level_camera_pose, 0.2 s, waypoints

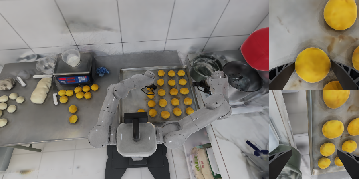R 521 1066 629, -15 93 33, -99 -15 -4, 89. L 120 1174 676, 15 96 22, 84 0 -54, 81. Camera 1200, -2 87 49, 100 2 0
R630767407485593533401485496089 L530794419515596522584500446081

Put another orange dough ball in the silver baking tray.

R630767407484593534401485495089 L527781420514596523584500445082
